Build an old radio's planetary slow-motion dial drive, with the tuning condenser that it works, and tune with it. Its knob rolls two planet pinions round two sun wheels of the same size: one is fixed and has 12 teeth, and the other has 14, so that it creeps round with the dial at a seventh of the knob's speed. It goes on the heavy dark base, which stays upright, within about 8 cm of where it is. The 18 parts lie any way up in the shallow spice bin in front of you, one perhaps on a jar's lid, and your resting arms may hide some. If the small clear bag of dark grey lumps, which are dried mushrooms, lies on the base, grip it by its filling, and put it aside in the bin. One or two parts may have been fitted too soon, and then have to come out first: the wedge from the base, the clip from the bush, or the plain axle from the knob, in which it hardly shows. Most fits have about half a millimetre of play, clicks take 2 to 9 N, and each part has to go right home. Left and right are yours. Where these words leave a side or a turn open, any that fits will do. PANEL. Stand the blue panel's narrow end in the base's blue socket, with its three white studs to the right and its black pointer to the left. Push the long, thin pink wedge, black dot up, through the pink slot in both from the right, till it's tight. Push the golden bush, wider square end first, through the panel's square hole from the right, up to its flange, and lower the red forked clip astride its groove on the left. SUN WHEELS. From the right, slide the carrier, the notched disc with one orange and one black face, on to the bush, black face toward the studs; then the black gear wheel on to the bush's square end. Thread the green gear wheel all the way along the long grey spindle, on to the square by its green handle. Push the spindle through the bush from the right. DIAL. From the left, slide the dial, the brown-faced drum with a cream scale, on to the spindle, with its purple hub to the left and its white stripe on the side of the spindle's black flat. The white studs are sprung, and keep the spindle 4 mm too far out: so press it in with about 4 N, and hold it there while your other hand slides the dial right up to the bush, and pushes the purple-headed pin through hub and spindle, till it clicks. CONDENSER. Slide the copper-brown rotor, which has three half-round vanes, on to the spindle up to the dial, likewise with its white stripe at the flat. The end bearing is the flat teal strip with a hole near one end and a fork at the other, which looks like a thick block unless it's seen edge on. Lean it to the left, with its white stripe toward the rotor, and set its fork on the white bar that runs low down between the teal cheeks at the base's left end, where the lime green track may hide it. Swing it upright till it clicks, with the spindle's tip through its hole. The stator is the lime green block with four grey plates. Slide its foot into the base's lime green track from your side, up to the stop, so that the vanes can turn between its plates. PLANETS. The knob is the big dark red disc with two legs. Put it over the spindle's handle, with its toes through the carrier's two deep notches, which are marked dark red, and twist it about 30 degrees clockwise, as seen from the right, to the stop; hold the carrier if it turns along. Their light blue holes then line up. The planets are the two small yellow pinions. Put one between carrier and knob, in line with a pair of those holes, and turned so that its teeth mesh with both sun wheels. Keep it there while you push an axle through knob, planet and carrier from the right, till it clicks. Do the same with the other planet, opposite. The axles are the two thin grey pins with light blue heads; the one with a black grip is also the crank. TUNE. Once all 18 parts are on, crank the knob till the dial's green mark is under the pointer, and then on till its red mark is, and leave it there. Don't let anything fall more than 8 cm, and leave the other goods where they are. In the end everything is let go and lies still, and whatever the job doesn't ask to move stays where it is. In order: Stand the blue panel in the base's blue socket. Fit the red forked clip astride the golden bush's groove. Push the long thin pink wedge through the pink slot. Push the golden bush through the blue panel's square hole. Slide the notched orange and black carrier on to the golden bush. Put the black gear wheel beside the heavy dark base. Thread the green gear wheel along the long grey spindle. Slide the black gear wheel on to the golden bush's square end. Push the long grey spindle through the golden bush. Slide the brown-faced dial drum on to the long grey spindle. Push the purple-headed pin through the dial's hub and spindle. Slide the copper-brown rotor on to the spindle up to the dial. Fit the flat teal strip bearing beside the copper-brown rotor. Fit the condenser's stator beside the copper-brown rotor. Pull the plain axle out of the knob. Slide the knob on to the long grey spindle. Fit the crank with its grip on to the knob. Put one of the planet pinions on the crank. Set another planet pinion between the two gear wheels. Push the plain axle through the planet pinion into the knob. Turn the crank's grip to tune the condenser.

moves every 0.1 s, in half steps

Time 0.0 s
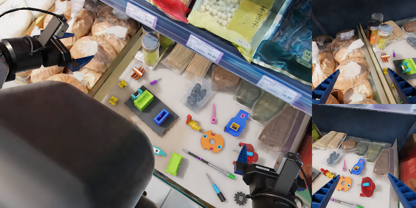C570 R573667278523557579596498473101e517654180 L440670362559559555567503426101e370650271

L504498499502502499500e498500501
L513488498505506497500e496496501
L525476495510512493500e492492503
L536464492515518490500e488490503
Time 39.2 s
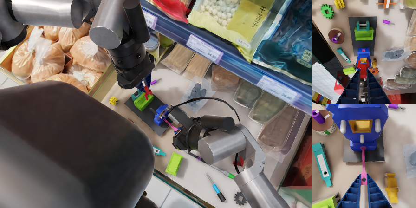C570 R518714303464588531567502574011e565634222 L491676326519597483567500574012e412609342

R495500506
R496500505
hold
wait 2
R493500507
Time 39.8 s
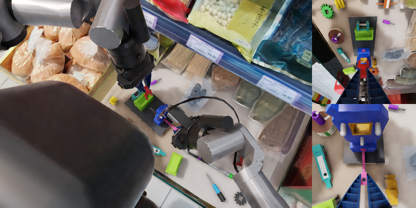C570 R517714304464588531567502574011e565634224 L491676326519597483567500574012e412609342

R485500513
R481498518
R479500519
R481500518
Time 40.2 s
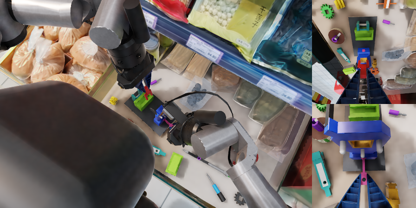C570 R514714307464588531568502574011e563636227 L491676326519597483567500574012e412609342

R482500517
R487500513
R488500511
R490500510
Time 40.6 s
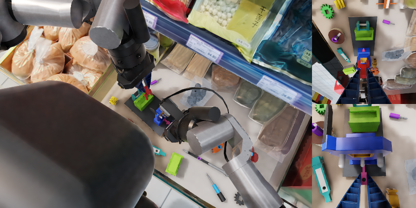C570 R512714309464588531568502574011e562637230 L491676326519597483567500574012e412609342

R486498512
R488498511
R488498511
R493496507
R498496501
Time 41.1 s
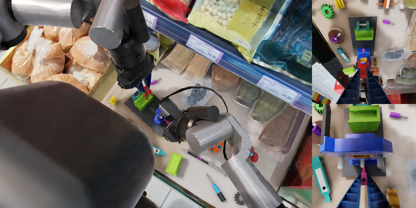C570 R512715309464588530568502574010e562637230 L491676326519597483567500574012e412609342

hold
hold
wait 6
R500500500
R500500500498500501514
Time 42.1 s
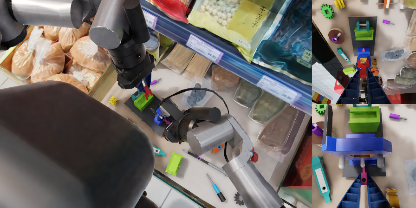C570 R512714309464588531568502574012e562637229 L491676326519597483567500574012e412609342

R500500500498500501509
R502500499499500498505
R505504497
R502504496
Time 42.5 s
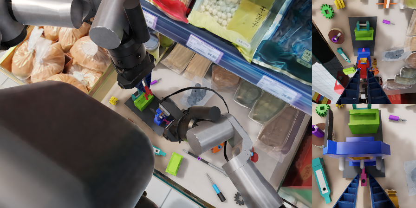C570 R511714309464588531568502574019e562637230 L491676326519597483567500574012e412609342

R502502496
R504494495
R507486493
R522472490498502497500
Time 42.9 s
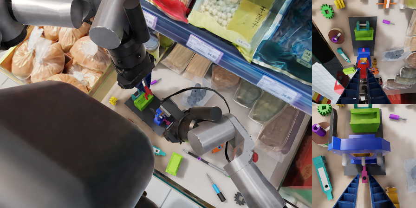C570 R513712308464588530568502574019e563635229 L491676326519597483567500574012e412609342

R537462487495502493500
R571478490486500480500
R599500493476500468500
R605508498475500464506
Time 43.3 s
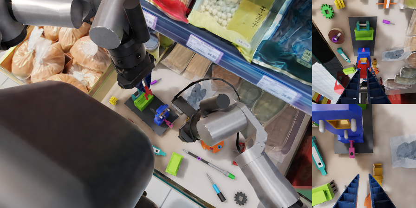C570 R529710305480596518568501573020e566630233 L491676326519597483567500574012e412609342

R598508501476500465506
R557514502485500479500
R522518507494500492500
R504514499
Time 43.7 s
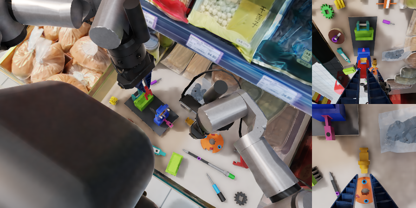C570 R539713305492599509568499573024e564628240 L491676326519597483567500574012e412609342

R503502501
hold
hold
R501510502
R499520503
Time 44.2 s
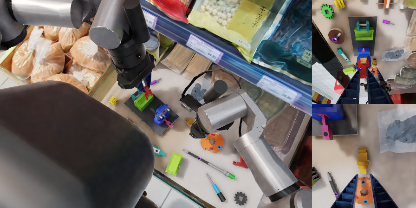C570 R539713305492599509568499573024e564628240 L491676326519597483567500574012e412609342

R497526499
R497526499
R497522499
R497518499
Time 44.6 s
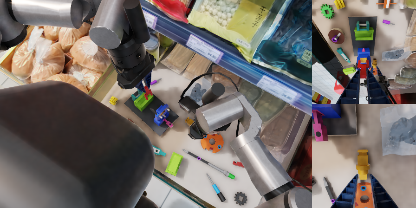C570 R539718306492599509568499573024e562630241 L491676326519597483567500574012e412609342

R499510498500500500476
R502504499500500500476
R500502500500500500487
R500502500500502500486
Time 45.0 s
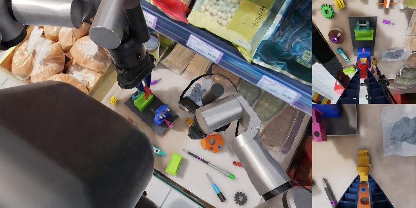C570 R539719306492599509568499573015e562631241 L491676326519597483567500574012e412609342

R502502499500502500486
hold
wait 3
R499494498 L496494501501510494490
R498486497 L491490504500520490490
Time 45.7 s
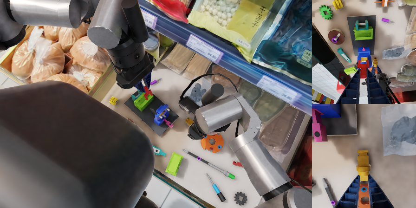C570 R538719305492599509568499573015e563630240 L491675326520596482572498570011e409609342

R484462494501500502490 L476480511503536479490
R472444495505500504490 L467474513503552469490
R446432496510498510490 L458478517511556466490
R426430490512498514490 L458484517518556466490
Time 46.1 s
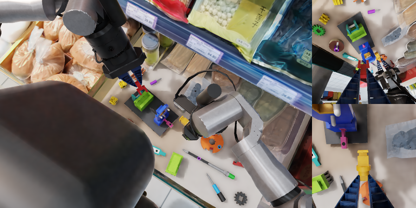C570 R530707304487598513568499573015e565628238 L485671329534591477590475535011e395608339

R422438492512498514490 L455492516524554467490
R429444495511498512490 L455496516525552466490e421500466
R455468504506500508490 L454502514528552466490e425502461
R477488509 L455506516531552467490
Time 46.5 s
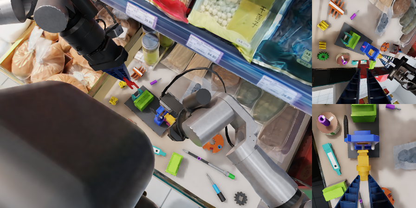C570 R518699303480596518568500573015e566627237 L476670332548585479585449487011e380607333

R491496508 L452518515535552469490
R498498504e494508502 L454528517536550471490
Re494508499 L454548514540544477490
L457564515544540482490
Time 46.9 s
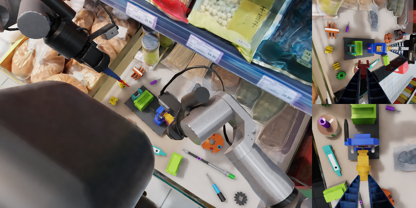C570 R517699304480596518568500573015e565628237 L468677336558580484559445441011e369606325

L467552505531530489490
L478534503517516493490
L489516505509506496490
L495506503
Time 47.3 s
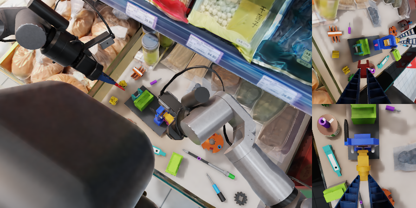C570 R517699304480596518568500573015e565628237 L464683336560579487549450429011e366607322

hold
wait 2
R497500502
R495500506
R493500507499502498490
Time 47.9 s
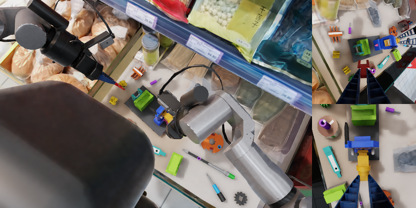C570 R517698305480596518568500573015e565629238 L464683336560579487549450429011e366607322

R495500506
R492500506
R496502505
R495502503
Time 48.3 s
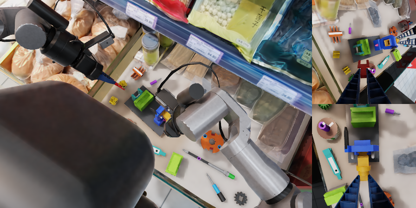C570 R515699306481596518569500573015e564629240 L464683336560579487549450428011e366607322

R496500505
R497500502
hold
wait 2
R493500507
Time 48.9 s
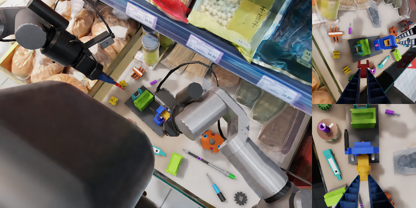C570 R515699306481596518569500573015e563629241 L464683336560579487549450428011e366607322

R484500516
R481500518
R481500518
R486500515
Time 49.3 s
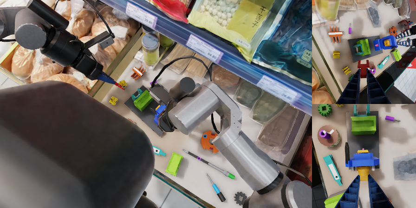C570 R511699310481596518569500573015e561630245 L464683336560579487549450428012e366607322

R490500510
R496500505
R496500505
R497500502
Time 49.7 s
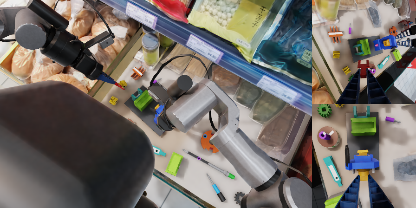C570 R510699310481597517569500573015e560630246 L464683336560579487549450428012e366607322

R497500502
R497500502
R498500504
R498500504
R497500502
R497500502
R497500502
R498500504
R498500504
R497500502
R497500502500500500514 L507500495502510503490
R497500502500500500509 L514498493507518507490
R498492501500500500506 L535496481514534510490
R507484495 L549494472521550513490
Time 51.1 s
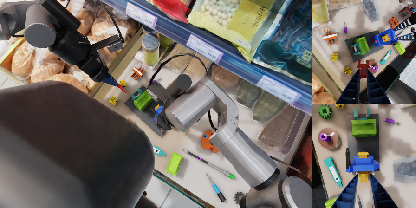C570 R510698311481597517569500573024e560630246 L468683334552584483537460416011e373611327

R517464489501508504500 L560490471525558515490
R525450480500514507500 L563490472524560518490
R547462466500534517500 L565488471523562516490
R562476456500552529500 L563488472525562515490
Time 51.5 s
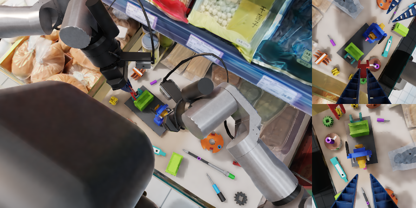C570 R516689306474594523581508559024e566626236 L480681328532593480499479402012e395616337

R575488447498558533500 L560490471526560516490
R572488446498558533500 L559492469525560519490e635504517
R572488446497558531500 L559492469525562519490e636494504
R571488444497558531500e500472376 L561492468524560518490
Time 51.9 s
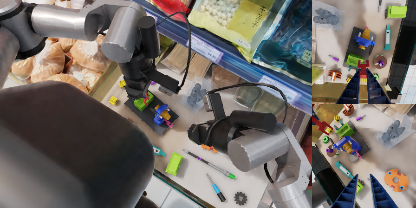C570 R530685297464586537593531521024e571621210 L492680322511599488457494410011e422616340

R569488446497556531500e492468385 L557496473523556516490
R567490445497554531500 L552500474523554516490
R550496459497540521500 L530510484514532510490e565470485
R535502469496526512500 L510516493505510504490e522478497
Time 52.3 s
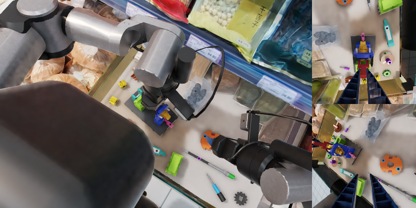C570 R541683289462579549587548490024e570615192 L501681318502600499433500426012e440611337

R513500484497512507500 L496512505
R506504491 L497504499
hold
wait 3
L501506497
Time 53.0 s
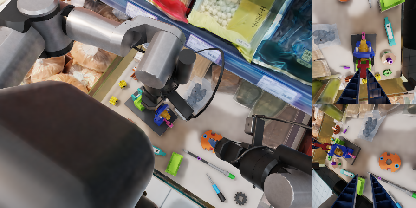C570 R543683288462578550586550487024e569613190 L501682318501600499432500426012e441611337

L501508494
L501508497
L500508500
L500510500e501486502
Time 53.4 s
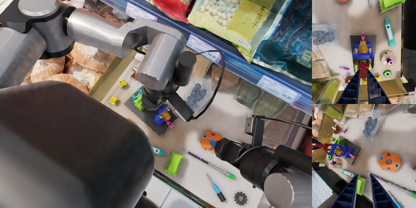C570 R543683288462578549586550487024e569613190 L501683318501600499432500426012e441611337

L500508500e502482503
L499506503
L498508501
L498506501
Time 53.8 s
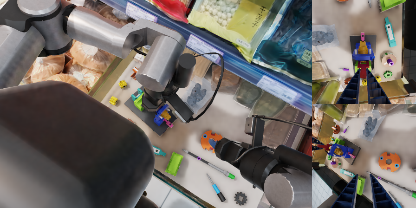C570 R543683288462578549586550487024e569613190 L501684318501600499432500426012e441609337

L500506500
L500510500
L500508500
hold
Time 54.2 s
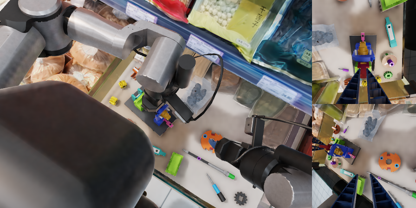C570 R543683288462578549586550487024e569613190 L501685318501600499432500426012e441610337

hold
hold
L500506500
L500510500
L499510498
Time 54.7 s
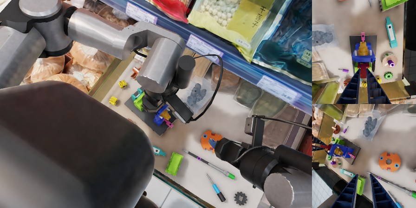C570 R543683287462578549586550487024e569613190 L501686318501600499433500426012e441610337

L499508498
L500510500
L500510500
L500510500
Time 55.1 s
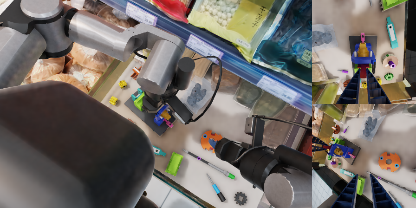C570 R543683287462578549586550487024e569613190 L501688318501600499433500426012e441611337

L500508500
L499508498
L499508498
L499506498
L499506498
L499506498
L499506498
L499506498
L499506498
L499506498
L499506498
L499506498
L499506498
L499506498
L499506498
L499506498
R502512503494496495500 L499506498500500500514
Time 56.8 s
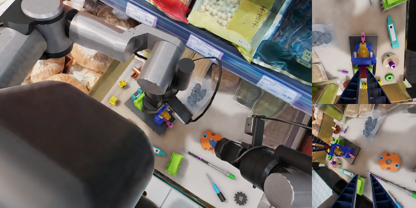C570 R543684287463579548586549487024e569614192 L501689318501600500433500426013e441612337

R506524505489490488500 L499506498500500500509
R511548519480480475500 L499494498498500501505
R517570525469474465500 L500482500
R514574534467470462500 L501454502
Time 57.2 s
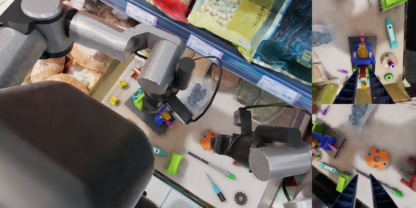C570 R547697289476593526596527493024e571622208 L501687318500600499432499426020e441611337

R516578535467468459500 L499432503
R513576533470468463540 L464458500512502507500
R512574528470472467540 L423494494521506517500
R505552518482484481540 L400528491523510523500
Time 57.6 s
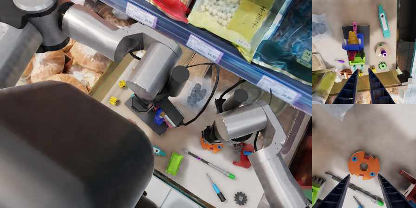C570 R551712293498600502600502509064e566630231 L491682317492599509431501428020e441607338

R498530511493494493537 L399544494525508522500e501490502
R501514504498498497525 L393552493524508525500e512492497
R497504502500498500509 L395548494527510525500
L400546491524510525500
